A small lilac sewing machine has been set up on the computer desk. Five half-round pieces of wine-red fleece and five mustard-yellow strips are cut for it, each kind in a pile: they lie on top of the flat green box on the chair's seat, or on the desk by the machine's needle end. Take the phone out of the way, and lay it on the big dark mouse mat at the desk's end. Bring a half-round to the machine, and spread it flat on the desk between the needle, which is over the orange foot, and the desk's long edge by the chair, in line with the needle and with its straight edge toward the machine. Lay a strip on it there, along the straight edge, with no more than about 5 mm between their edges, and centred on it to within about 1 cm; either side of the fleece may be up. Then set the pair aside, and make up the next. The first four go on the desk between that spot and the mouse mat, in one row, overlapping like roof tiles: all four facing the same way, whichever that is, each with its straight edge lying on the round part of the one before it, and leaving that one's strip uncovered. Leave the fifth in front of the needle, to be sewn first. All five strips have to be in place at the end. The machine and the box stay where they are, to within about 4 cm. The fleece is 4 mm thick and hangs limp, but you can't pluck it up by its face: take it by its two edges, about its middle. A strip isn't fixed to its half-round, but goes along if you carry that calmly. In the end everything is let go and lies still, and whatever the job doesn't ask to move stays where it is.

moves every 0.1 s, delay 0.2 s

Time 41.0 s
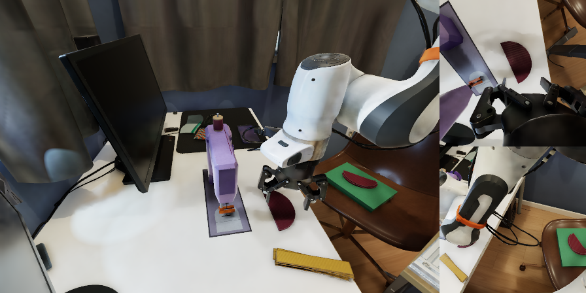C533 R541603330498600498595501468089e624457346

R514493483502529498500
R514493482501529498500
R513493482501529499500
R513493482501529499500
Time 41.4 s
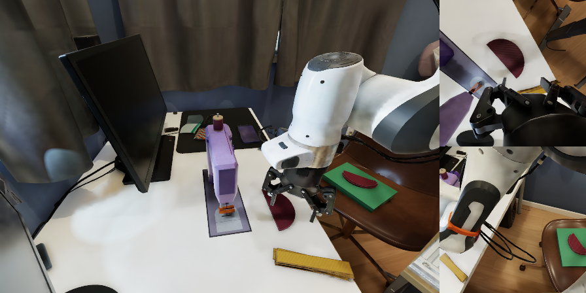C533 R542602323499600499580500439089e623455340

R513494483501529499500
R513494482501529499500
R513494482501529499500
R513494482501529499500
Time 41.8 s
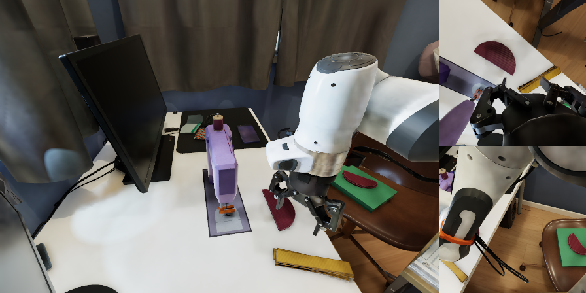C533 R543602318499600499562499421089e623454336

R513494482501529499500
R513494483501529499500
R513495483501529499500
R513497483501529499500
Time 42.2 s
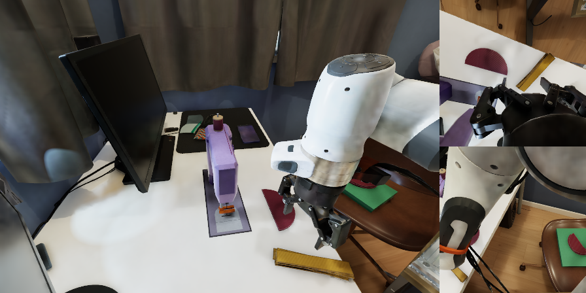C533 R544601312499600499537499407089e622453332

R513499483501529499500
R513503484501529499500
R513506485501529499500
R512511489500525499500
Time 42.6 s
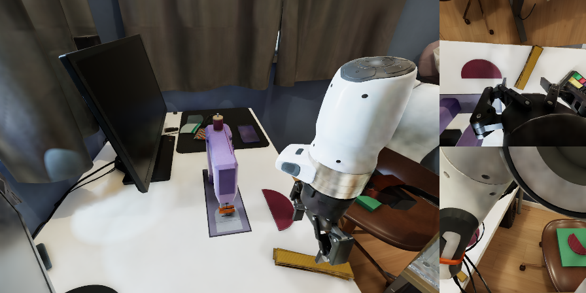C533 R544602306499600499509500400089e621452328

R511514492500519498500
R510516494500514498500
R509516496500510498500
R508515498500506499500
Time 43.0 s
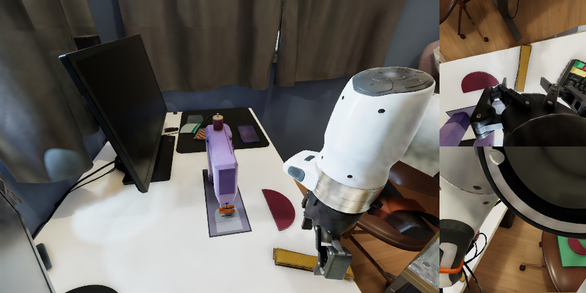C533 R546605303499600500487500401089e619453326

R506514499500503499500
R506513500
R505513500
R505513500
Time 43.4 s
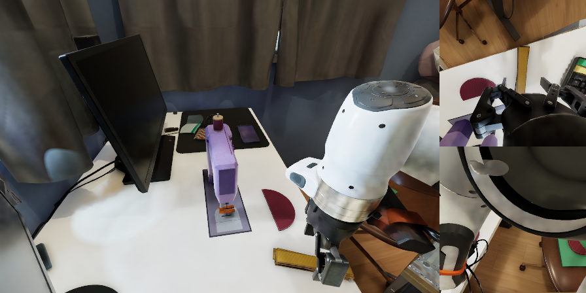C533 R547609302499600500482500402089e617455326

R504511500
R503508500
R502505500
R501503500
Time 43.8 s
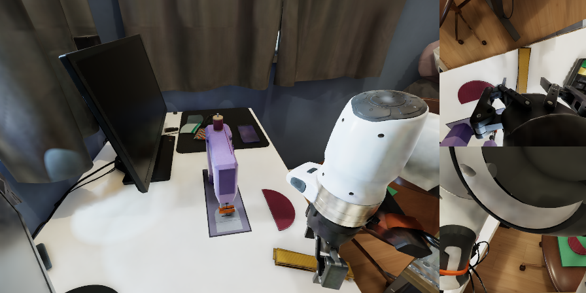C533 R547611302499600500482499402089e615456326

R501502500
R501502500
R502502501
R502502501
R501501501
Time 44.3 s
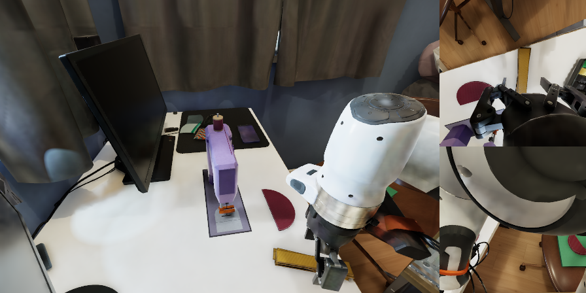C533 R548612302499600500482499402089e615456326

hold
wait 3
R502499501
hold
hold
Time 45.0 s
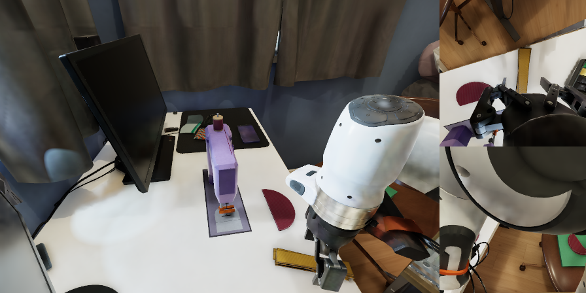C533 R548612302500600500482500402089e614457326

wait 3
R500498499
R499498498
R499498498
R499498498
R500498499
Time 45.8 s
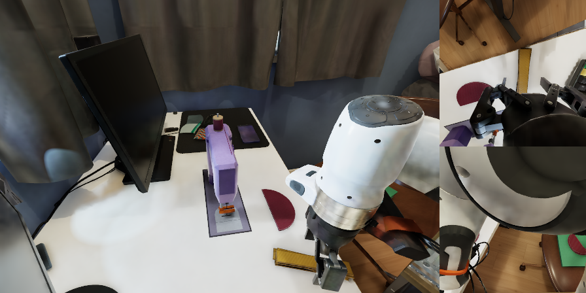C533 R548612302500600500482500402089e614457326

hold
hold
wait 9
R501500500500500500460
R501500500500500500460
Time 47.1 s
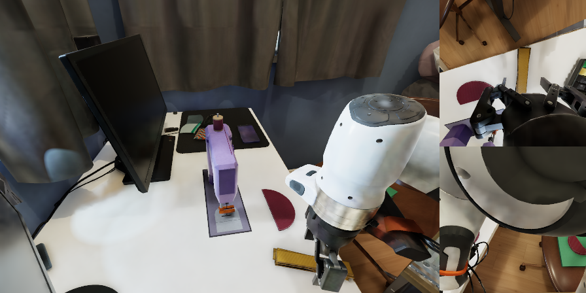C533 R547611302500600500482500402089e615456326

R501500500500500500460
R501500500500500500460
R501500500500500500460
R501500500500500500462
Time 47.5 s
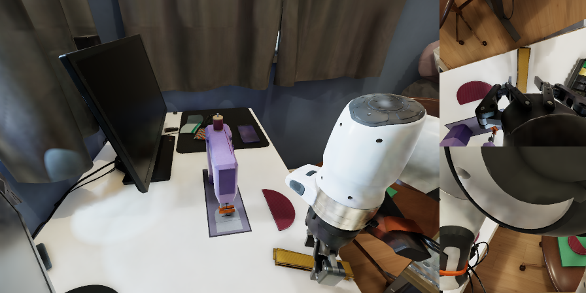C533 R547611302500600500482500402054e615456326

R501500500500500500473
R501500500500500500483
R501500500500500500491
R501500500500500500491
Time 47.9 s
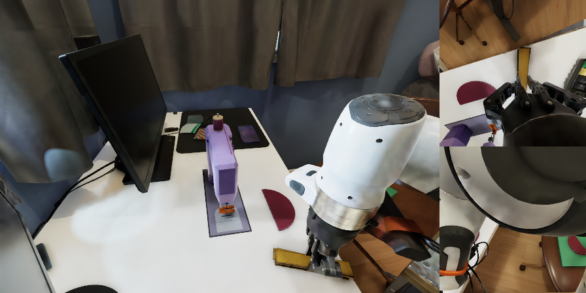C533 R547611302500600500482500402025e615456326

R501500500500500500491
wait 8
R500490500
R500480500
R500466501500502500490
R500455505500503500490
R499454513501509500490
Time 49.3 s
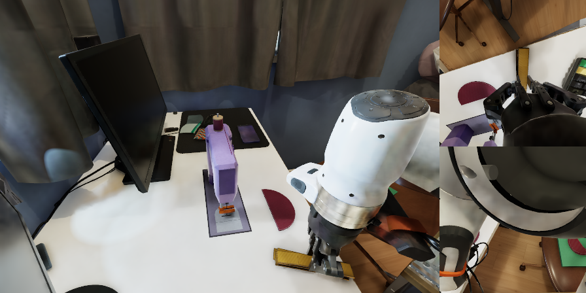C533 R547606301500600499478499402025e619453324

R499456521501515500490
R498467528501519500490
R496477532501521500490
R494488534501523500490
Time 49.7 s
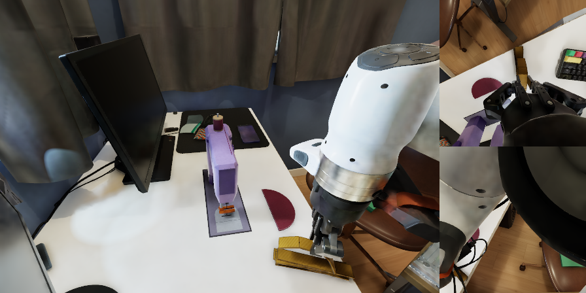C533 R546595305500600499464499407025e626448322

R493495534500524499490
R491500535500525499490
R488501535499526499490
R485501536499526500490
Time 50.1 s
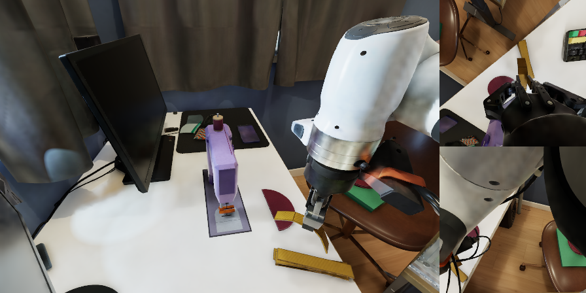C533 R545592314500600500443500418025e630446322

R483502535499526500490
R483504535499526499490
R483505534499526499490
R482508534499526499490
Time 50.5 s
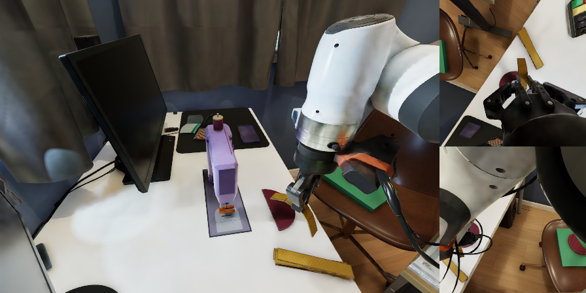C533 R543591325499600501423500436025e630447324

R482511534499526499490
R482519531498526499490
R483525528498526499490
R484535521498525499490
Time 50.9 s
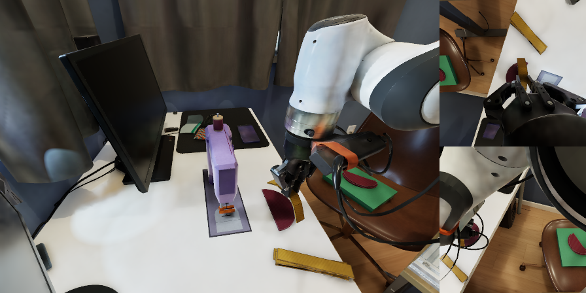C533 R541591335499600501409500460025e628448327

R485540515499523499490
R485535508499516500490
R485534505500509501490
R486531504501504501490
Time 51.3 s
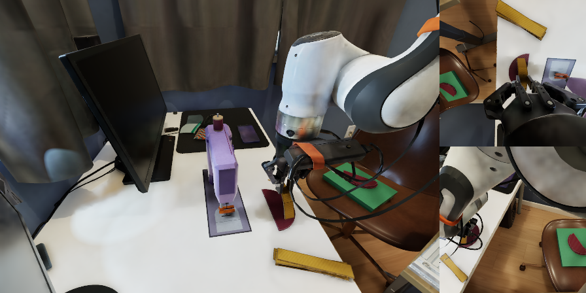C533 R540600340501600499401501484025e623452331

R487529505
R487527505
R487523506
R488521506
